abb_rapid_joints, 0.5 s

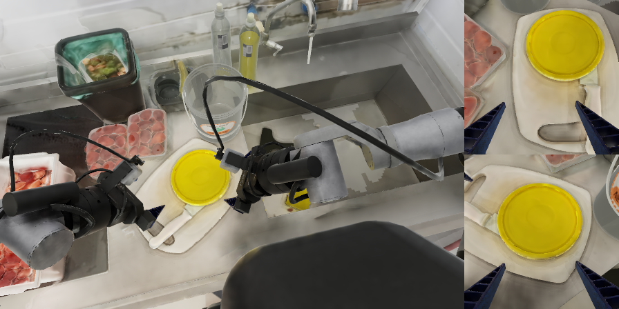R joints 90 -155 -91 -128 -62 40 -52, 344 -11 250, 28 54 -79, 87 -50 -4, 102. L joints 92 120 81 -127 98 25 105, 358 204 267, 35 -49 -80, -82 -57 -1, 103. Camera 143 36 917, 38 -9 -92, -22 -97 0
T_ROB_R: MoveAbsJ [90.0,-155.3,-90.9,-127.8,-62.1,39.6,-51.5], vmax, fine, tool0;
T_ROB_R: g_MoveTo 102.5;
T_ROB_L: MoveAbsJ [92.4,119.8,81.1,-126.7,98.1,25.5,104.6], vmax, fine, tool0;
T_ROB_L: g_MoveTo 103.4;

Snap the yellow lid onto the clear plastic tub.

T_ROB_R: g_MoveTo 103.4;
T_ROB_L: MoveAbsJ [96.3,128.4,82.8,-126.6,93.6,21.8,99.6], vmax, fine, tool0;
